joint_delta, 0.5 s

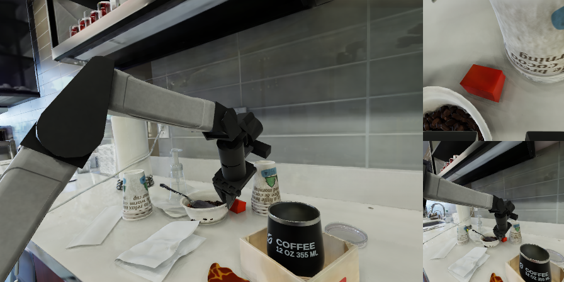R joints -3 125 111 -45 -22 2, 506 36 54, 49 35 -80, 11 -93 -34, 6. Camera 118 -324 272, 69 72 -9, 72 -69 -7

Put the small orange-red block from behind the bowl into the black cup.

R508494491502494495494
